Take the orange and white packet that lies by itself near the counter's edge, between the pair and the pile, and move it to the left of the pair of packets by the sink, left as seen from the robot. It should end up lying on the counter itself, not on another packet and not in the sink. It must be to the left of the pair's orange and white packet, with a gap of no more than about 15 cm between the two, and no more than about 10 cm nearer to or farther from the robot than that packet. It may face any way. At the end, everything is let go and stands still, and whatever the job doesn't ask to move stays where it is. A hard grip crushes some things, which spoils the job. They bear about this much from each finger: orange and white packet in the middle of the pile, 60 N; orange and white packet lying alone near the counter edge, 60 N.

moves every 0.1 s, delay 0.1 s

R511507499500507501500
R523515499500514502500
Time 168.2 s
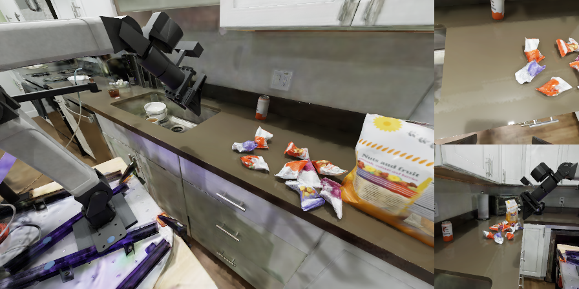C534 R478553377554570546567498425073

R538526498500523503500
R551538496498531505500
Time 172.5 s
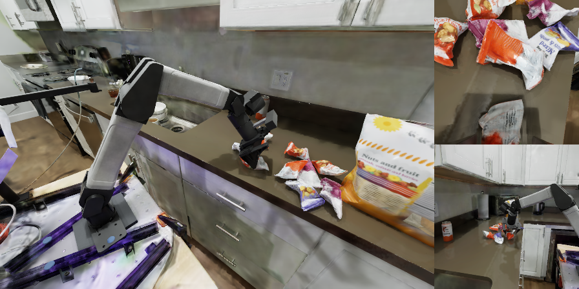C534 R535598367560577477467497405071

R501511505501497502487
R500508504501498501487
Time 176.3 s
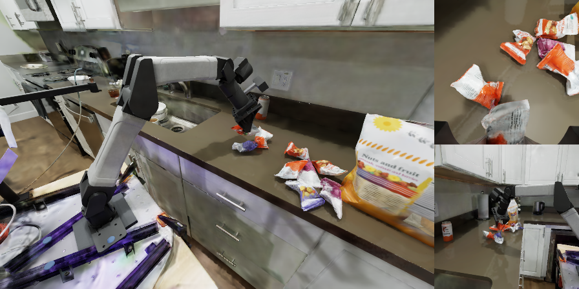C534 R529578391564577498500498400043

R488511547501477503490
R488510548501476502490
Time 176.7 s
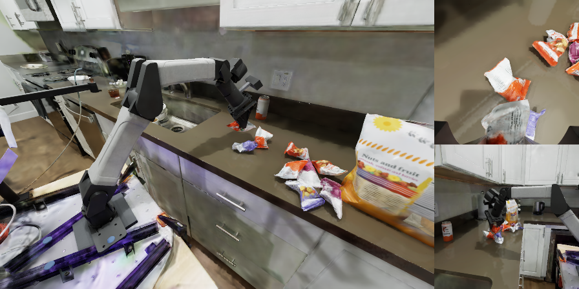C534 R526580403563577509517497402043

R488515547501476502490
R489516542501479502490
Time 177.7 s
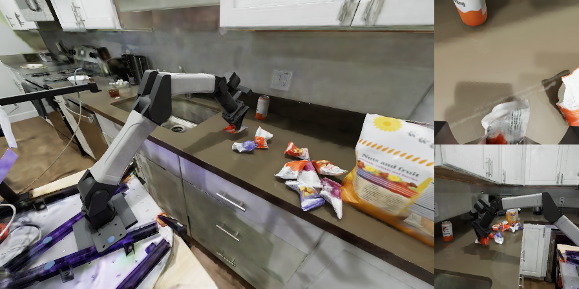C534 R522595424555578529550497413043

R496519510501494502490
R496513509501494502531
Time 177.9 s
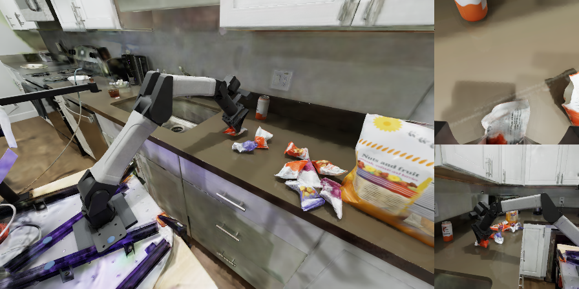C534 R522598424555578530550497414043

R495513508501494502531
R494513507500494503524
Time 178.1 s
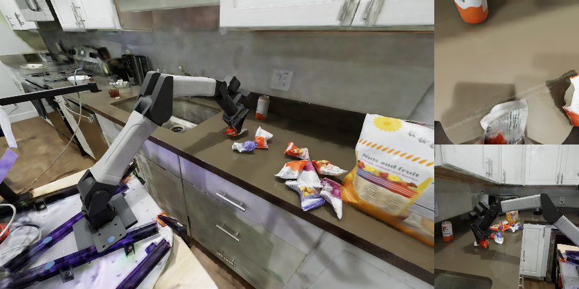C534 R523598425556577531550498414061

R493514506500494503500
R493515504499495503500
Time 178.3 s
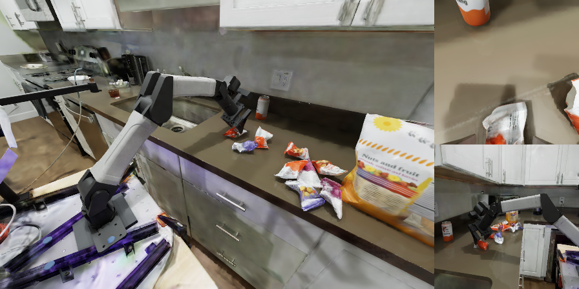C534 R523597426556577532552498414075

R494513502499497503500
R496509501499498502500
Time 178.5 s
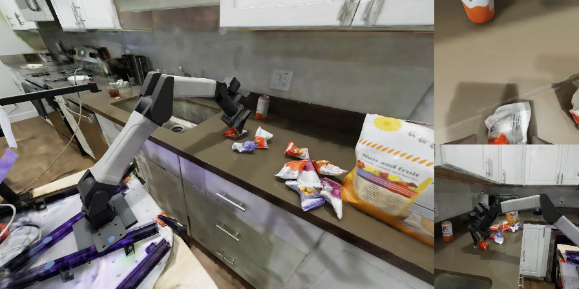C534 R523599426554577533553499415074

R487486493
R477464485
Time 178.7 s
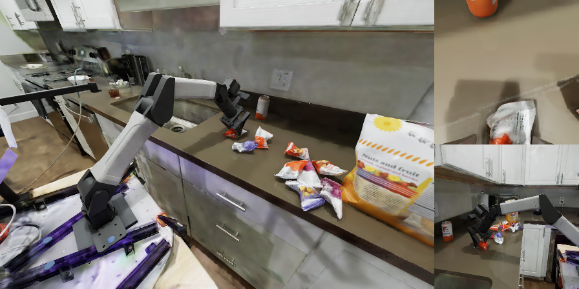C534 R522601427552578534555499416074

R470439479
R500500500500500500500
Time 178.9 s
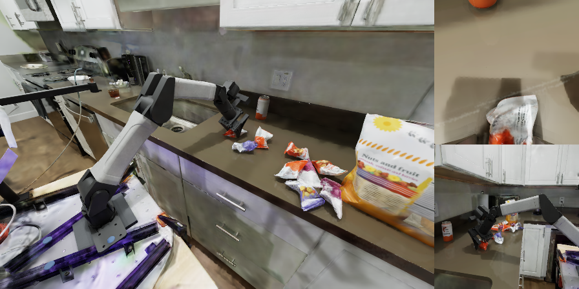C534 R520603426551580533555499417074

R500500500
R509503506
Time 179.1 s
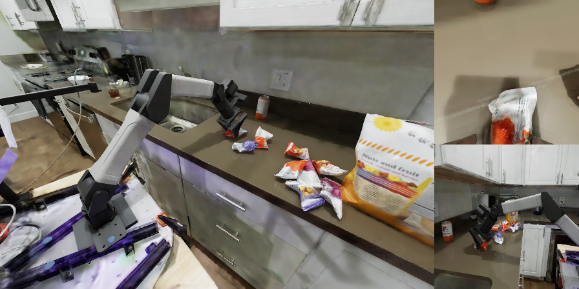C534 R518602425550580532556499417074

R506500501
R505496500
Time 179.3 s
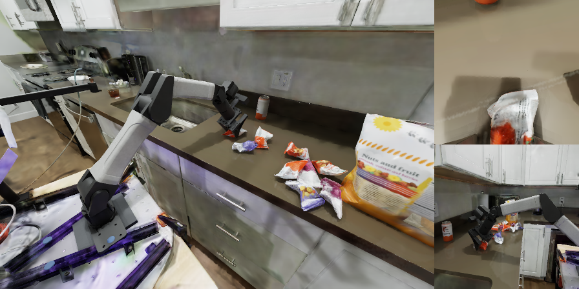C534 R518603426550580533556499417074

R505496500
R495478493
R484459485
R475438479
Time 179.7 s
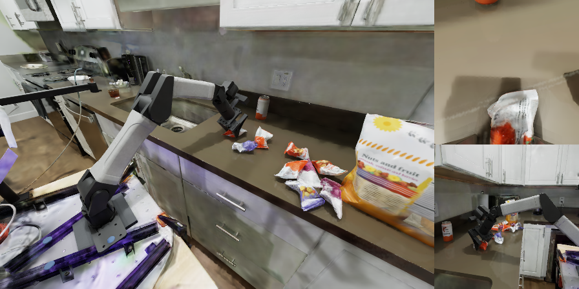C534 R518603426550580533556499417074

R468418475
R477422483503501497500
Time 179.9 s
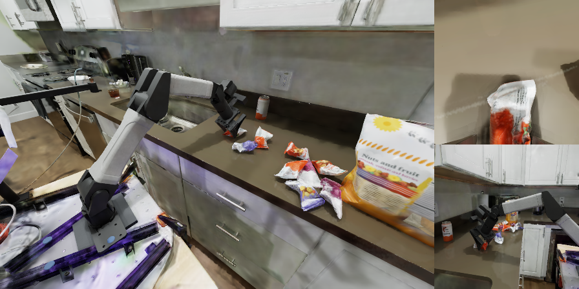C534 R515600423548582531557498418074

R485440487503502497500
R492464489501502498500
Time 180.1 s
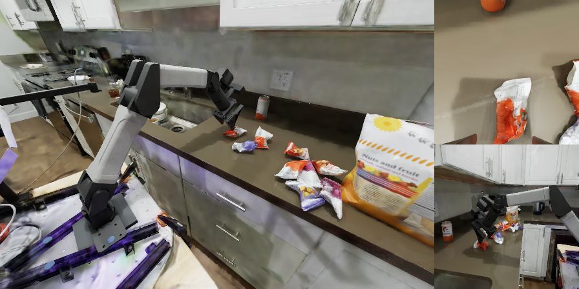C534 R512589422550580534558499418074

R495481488
R495483489
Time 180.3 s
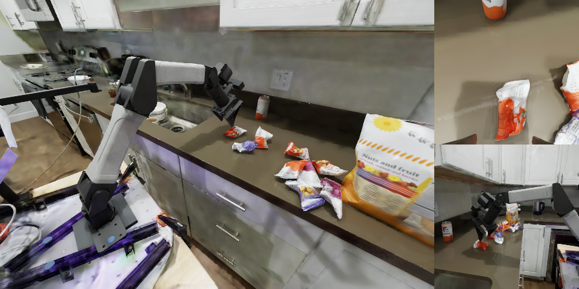C534 R511587422550580535558499418074

R497482491
R498481493501503499500
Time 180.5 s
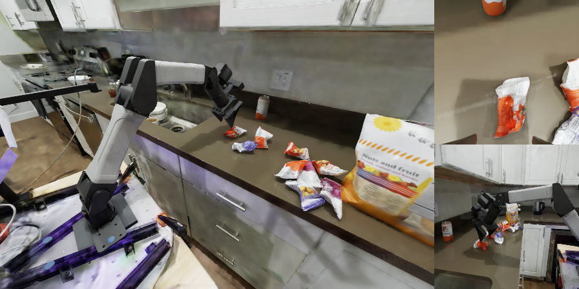C534 R510587421549580534558499418074

R499480495502502498500
R501480498503502497500
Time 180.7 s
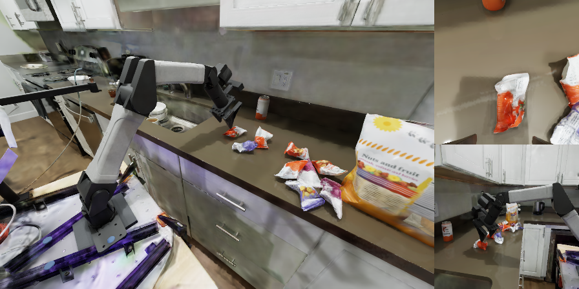C534 R509587420548582532558499418074

R503485500503502497500
R504493500502502498500
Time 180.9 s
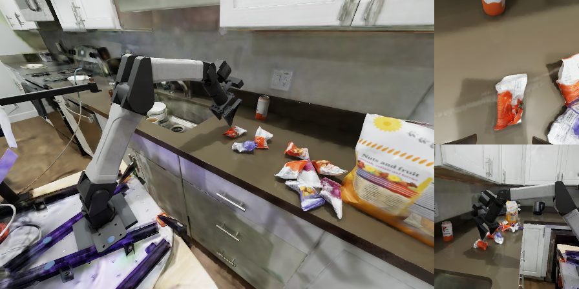C534 R509583420549580534557499418074

R504502500
R503505500
